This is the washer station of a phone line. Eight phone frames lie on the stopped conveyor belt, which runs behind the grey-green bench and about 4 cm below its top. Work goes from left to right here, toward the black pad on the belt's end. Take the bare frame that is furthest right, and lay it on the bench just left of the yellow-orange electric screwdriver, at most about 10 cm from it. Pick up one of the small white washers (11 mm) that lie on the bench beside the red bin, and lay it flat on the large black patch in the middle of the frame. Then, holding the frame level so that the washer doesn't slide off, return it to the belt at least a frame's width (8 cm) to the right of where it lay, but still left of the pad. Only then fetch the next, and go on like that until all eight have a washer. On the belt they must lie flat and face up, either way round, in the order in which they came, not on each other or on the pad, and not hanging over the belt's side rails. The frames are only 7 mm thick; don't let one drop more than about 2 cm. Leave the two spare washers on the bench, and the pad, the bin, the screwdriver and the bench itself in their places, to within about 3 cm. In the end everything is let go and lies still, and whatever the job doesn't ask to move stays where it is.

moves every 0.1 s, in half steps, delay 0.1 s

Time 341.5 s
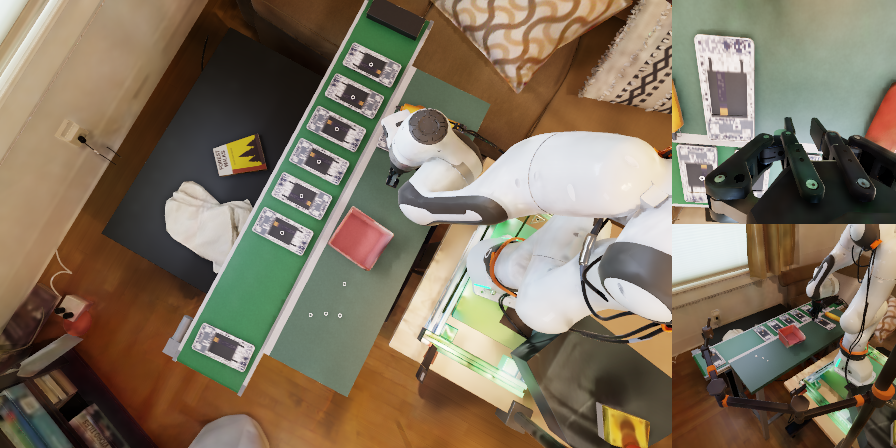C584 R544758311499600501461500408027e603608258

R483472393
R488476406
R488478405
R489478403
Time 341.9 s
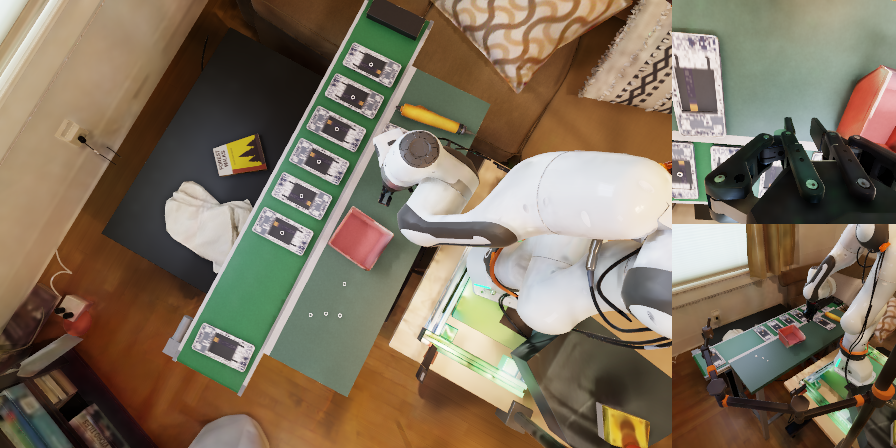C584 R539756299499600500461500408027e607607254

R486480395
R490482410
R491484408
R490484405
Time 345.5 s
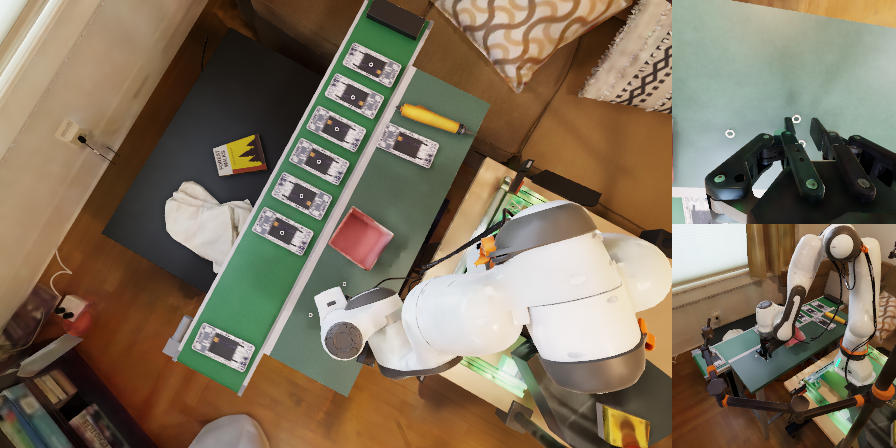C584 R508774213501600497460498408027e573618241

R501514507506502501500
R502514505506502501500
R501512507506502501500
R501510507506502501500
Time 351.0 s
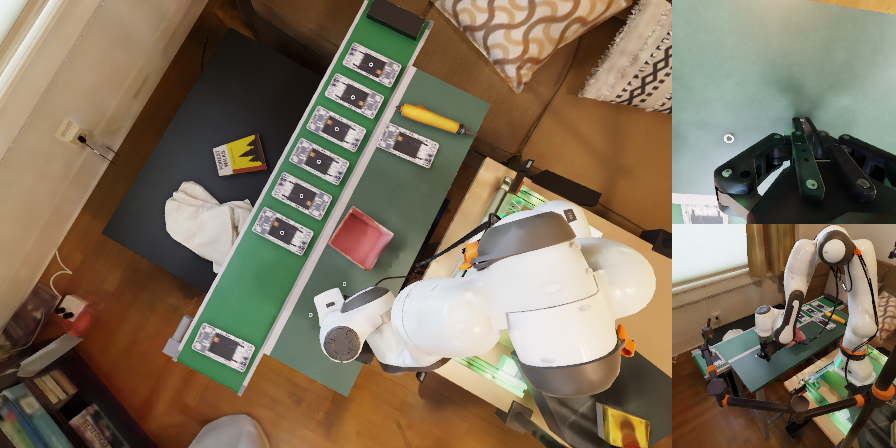C584 R508779214501600501460502408009e568620239

R500500500500500500491
R500500500500500500491
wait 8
R500484500
R500468500
R502450501
R502434501
R512402517
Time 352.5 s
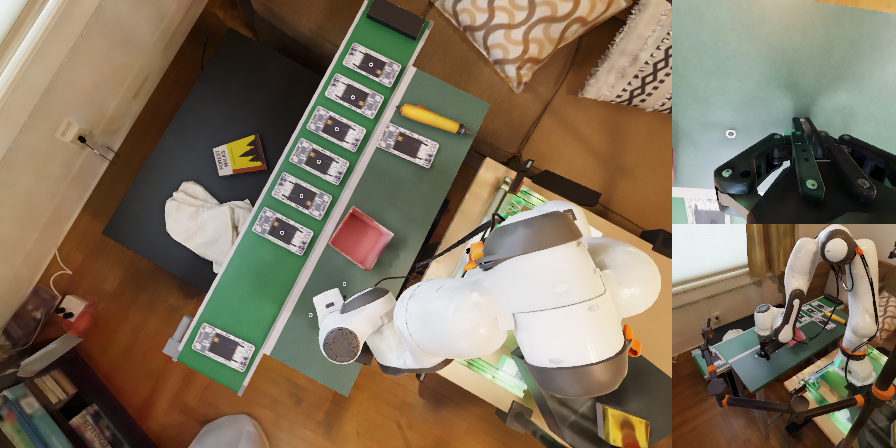C584 R507776214501600502460502408009e571619239

R521374536
R534384561
R545400580
R553424590
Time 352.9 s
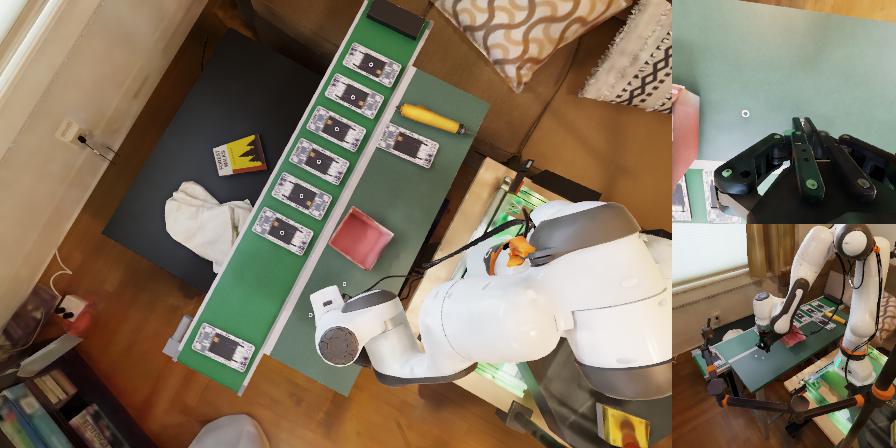C584 R507762218501600502459502409009e583613241

R549452571
R547468574
R546476578
R546480591
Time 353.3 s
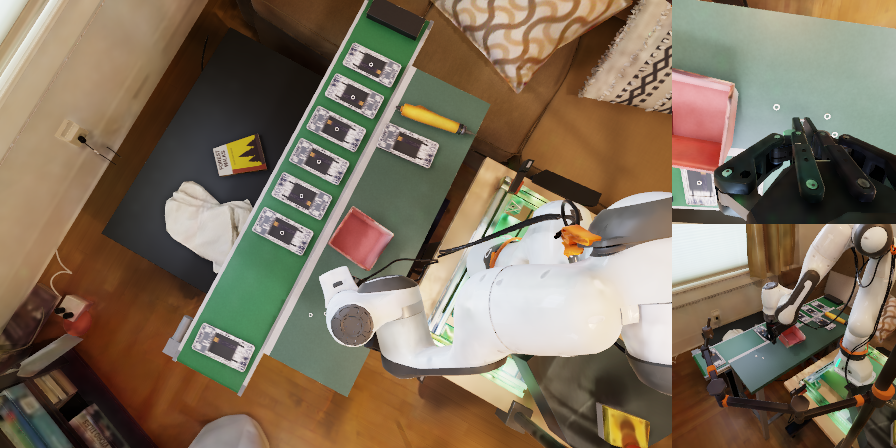C584 R511754227501600502460502409009e595609242

R540482577
R541486580
R542488581
R546490591
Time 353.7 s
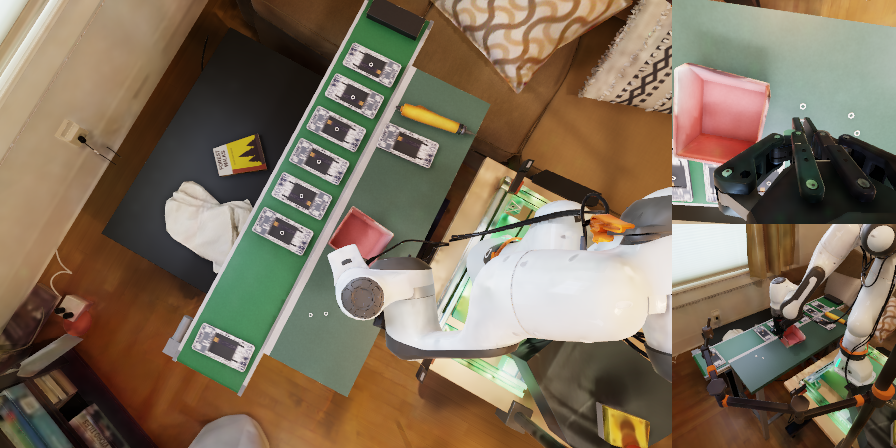C584 R517752240501600502460503408009e602608244

R540492577
R539494579
R541498580
R543500590
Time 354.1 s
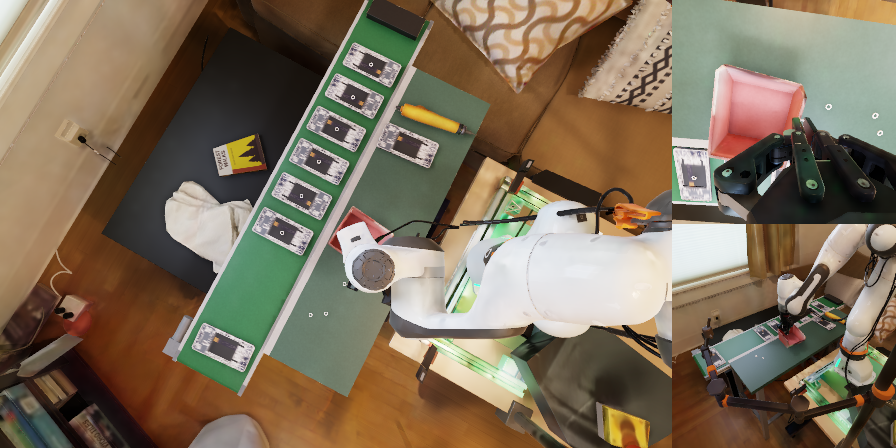C584 R521752251502600502460502409009e607607245

R536500576
R536502580498498504491
R537504583
R539506593
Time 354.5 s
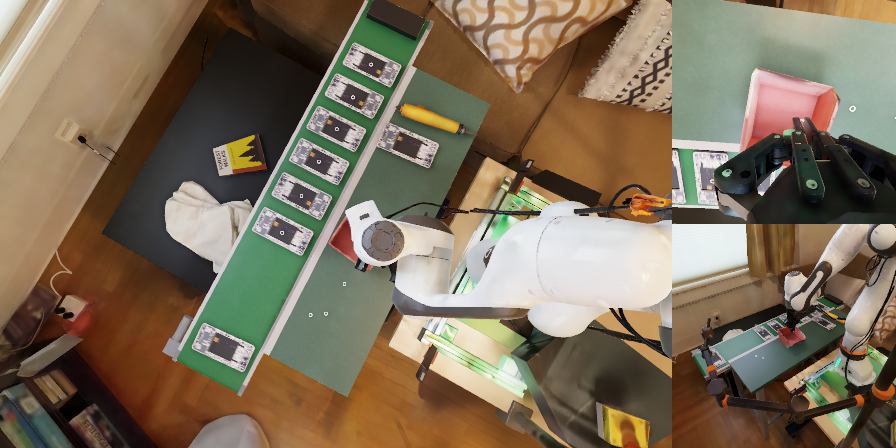C584 R526752262502600500459501409009e610607247

R532506580
R533508583502498505491
R534510586502496505491
R536512595502496505491
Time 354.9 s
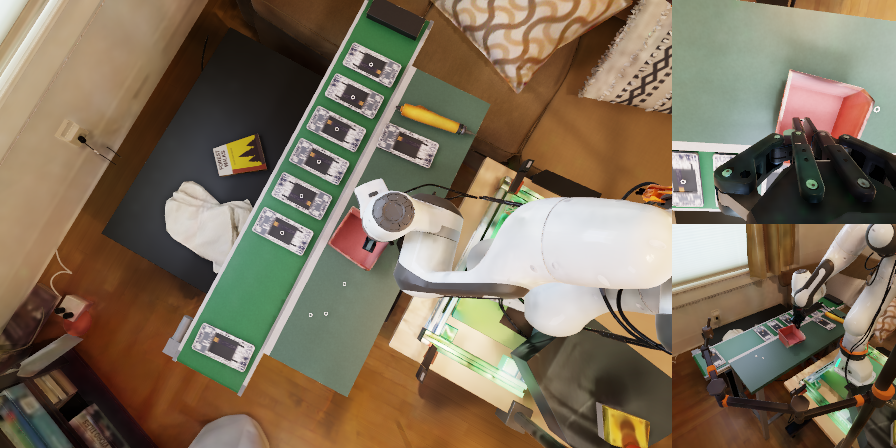C584 R531753273502600499458500409009e611607248

R532512580503496503491
R531516582503496503491
R532520585503496503491
R536526595503496503491
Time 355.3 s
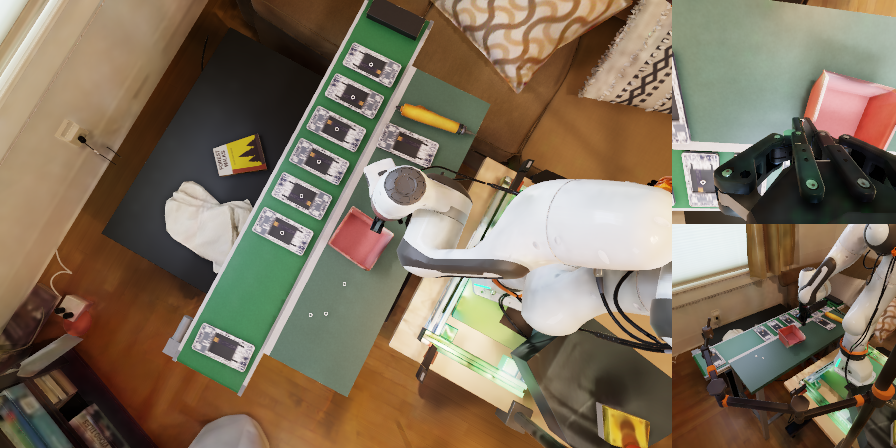C584 R535754284502600499458500409009e611607250

R531524582
R532526585
R528526588
R530528599504496502491
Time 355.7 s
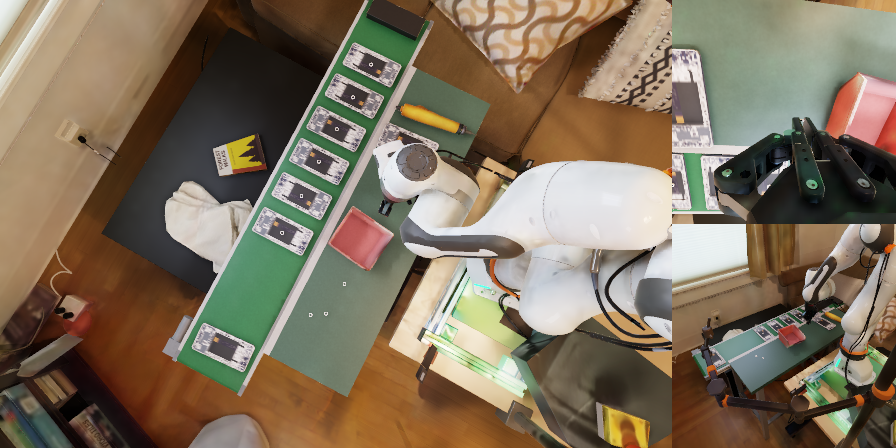C584 R540756293501600498458499409009e609607252

R524524588
R524526592
R525528595
R529532601
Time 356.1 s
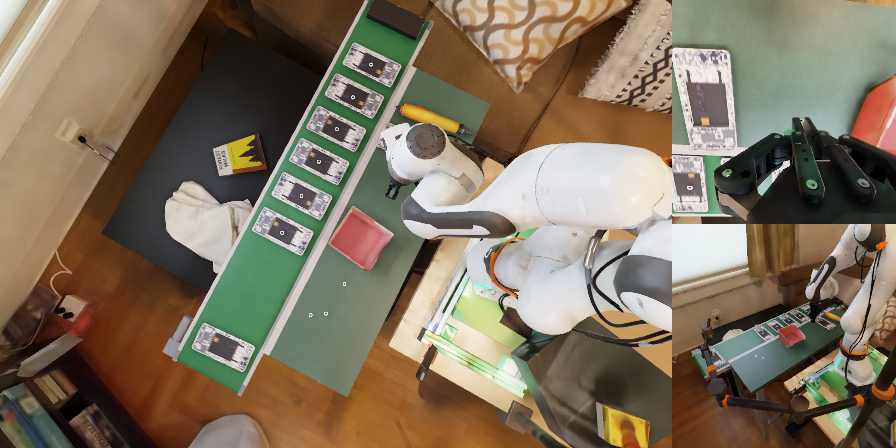C584 R545759305501600499458499409009e605608257

R524528588
R526532589
R524536592
R529540601
